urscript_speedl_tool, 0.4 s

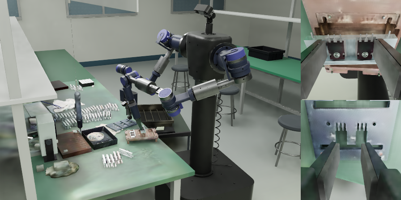R -150 831 1994, -1 100 0, -67 0 74, 20. L -62 815 1749, 30 95 -2, -16 8 98, 46. Camera 903, 0 34 94, 100 0 0

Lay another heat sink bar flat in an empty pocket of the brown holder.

speedl(in_tool([0.000, 0.000, 0.000, 0.00, 0.00, 0.00]), a=5) # right
rq_move(200) # right
speedl(in_tool([0.013, 0.015, 0.019, -0.02, 0.25, 0.01]), a=5) # left
rq_move(179) # left
